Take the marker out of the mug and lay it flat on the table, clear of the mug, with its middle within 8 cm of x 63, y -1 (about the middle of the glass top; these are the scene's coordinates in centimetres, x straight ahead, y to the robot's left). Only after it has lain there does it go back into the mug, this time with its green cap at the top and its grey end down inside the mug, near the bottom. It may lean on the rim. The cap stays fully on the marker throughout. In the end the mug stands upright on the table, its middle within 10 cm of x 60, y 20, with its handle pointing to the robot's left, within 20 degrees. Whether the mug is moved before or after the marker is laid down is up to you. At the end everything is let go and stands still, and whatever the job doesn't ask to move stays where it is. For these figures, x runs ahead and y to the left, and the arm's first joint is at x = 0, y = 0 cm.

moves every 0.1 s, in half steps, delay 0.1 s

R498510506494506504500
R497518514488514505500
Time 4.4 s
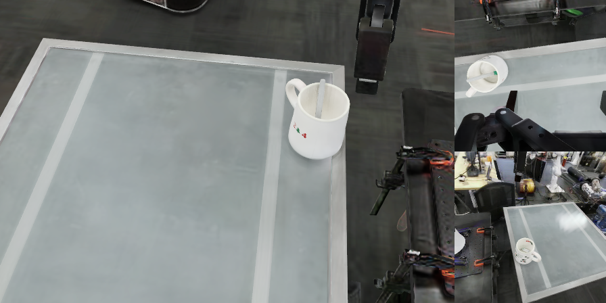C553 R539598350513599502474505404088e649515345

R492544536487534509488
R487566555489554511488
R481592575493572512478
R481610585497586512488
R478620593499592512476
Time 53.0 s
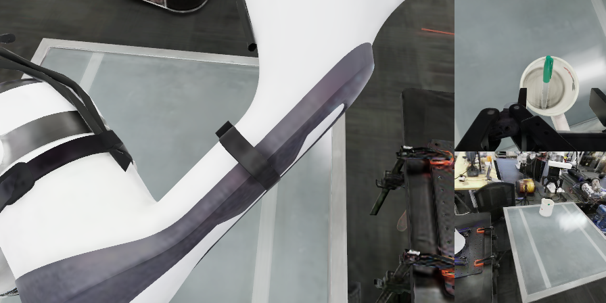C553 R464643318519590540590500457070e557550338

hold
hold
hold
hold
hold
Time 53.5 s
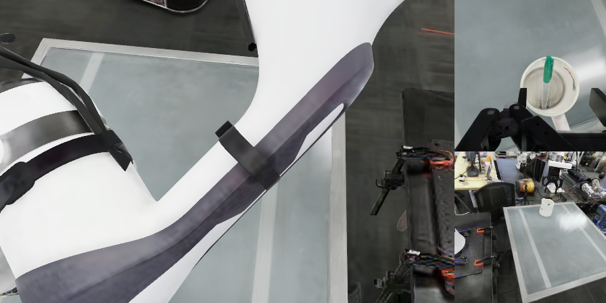C553 R464643318519590540590500457070e557550338

done
